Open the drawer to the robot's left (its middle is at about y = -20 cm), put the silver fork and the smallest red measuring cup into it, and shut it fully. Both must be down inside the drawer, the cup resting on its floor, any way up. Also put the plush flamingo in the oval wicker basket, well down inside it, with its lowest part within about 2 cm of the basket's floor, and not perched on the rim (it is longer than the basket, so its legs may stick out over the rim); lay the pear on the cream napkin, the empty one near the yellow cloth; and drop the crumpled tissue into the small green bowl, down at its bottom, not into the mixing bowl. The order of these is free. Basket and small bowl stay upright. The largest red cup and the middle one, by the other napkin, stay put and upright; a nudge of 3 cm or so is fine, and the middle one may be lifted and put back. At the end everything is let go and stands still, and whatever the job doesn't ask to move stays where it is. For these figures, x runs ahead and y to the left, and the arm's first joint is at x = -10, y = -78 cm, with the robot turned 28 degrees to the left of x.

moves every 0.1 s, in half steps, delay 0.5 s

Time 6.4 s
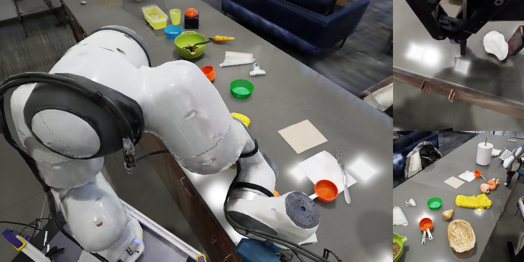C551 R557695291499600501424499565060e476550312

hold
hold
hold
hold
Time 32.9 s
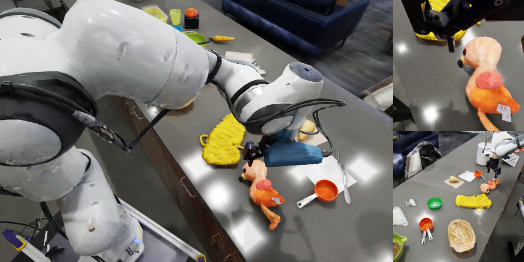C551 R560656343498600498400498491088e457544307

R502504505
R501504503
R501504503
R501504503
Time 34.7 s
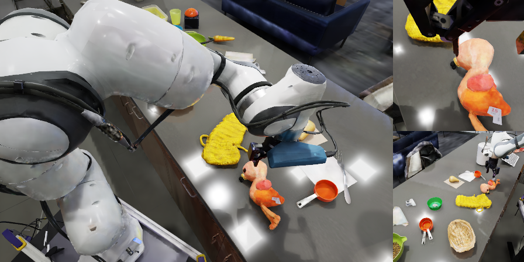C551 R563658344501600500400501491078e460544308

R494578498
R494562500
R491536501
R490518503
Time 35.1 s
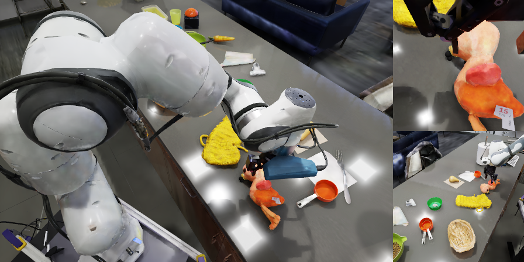C551 R565677344500600500400500492078e469547314

R490506505
R490500505
R490500505
R488500504
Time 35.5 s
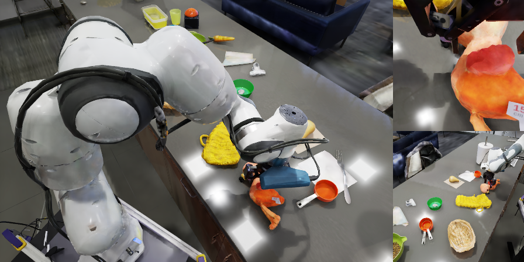C551 R565687343500600499400500493078e475550318

R488500504
R490500503
R492498499
R494496498
R497494497
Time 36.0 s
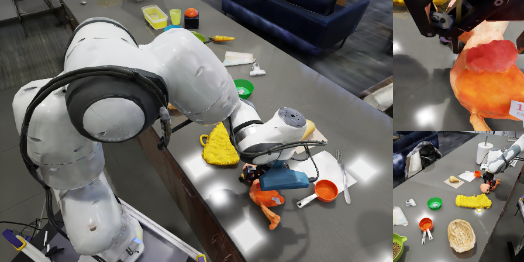C551 R565689343500600499400500493078e476551319

R499494497
R499494497
hold
hold
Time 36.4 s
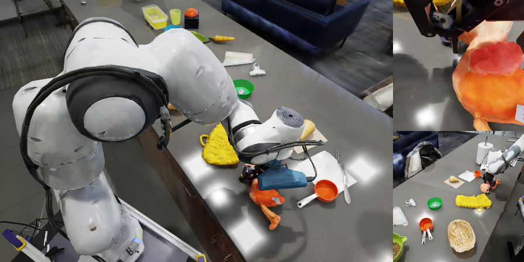C551 R564689344500600499400500492078e476551319

hold
hold
hold
R502502501499502502460
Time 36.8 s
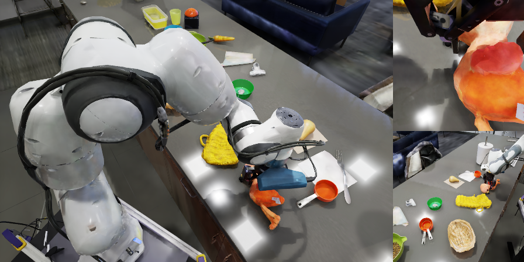C551 R564689344500600500400500492078e475550318

R503502499499502502460
R503502499499502502460
R502502501499502502460
R502502501499502502460
R502502501499502502460
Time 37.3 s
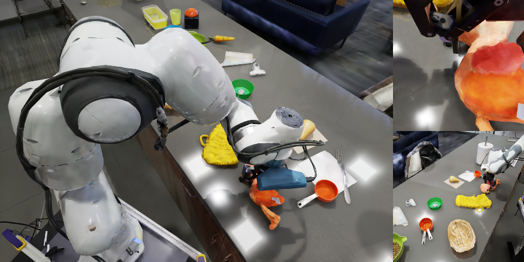C551 R564688344500600500400500492077e475550318

R500502500499502502462
R500502500499500502462
R500502500499500502462
hold
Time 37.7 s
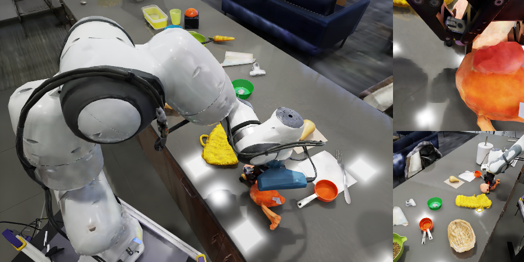C551 R564688344500600500400500493043e475550318

hold
hold
hold
R502474501
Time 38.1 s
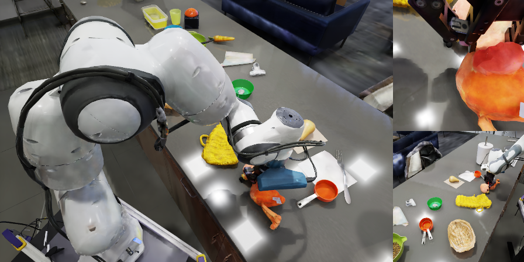C551 R564688344500600500400500493038e475550318

R501446503498498499490
R487410519496490499490
R472378535495482496464
R439384574493472495464
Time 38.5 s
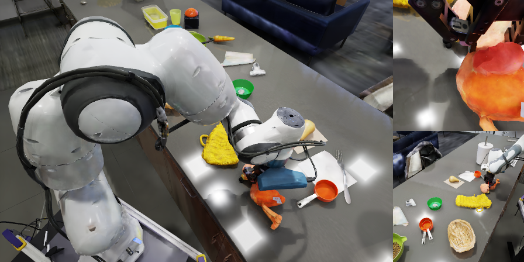C551 R564688344500600500400500493038e475550318

R410404606494468493464
R389436628492462493490
R379462633490460492490
R376476629490458492490
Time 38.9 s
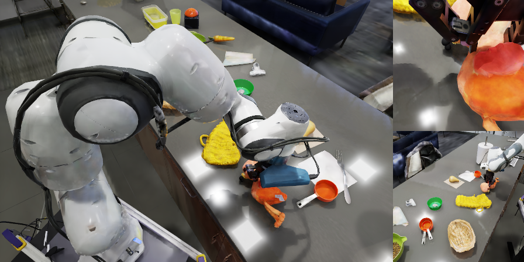C551 R564684345498600499400498491036e473549317

R379480626488456491490
R385478624489454490490
R389476623489452490490
R393474625490450488490
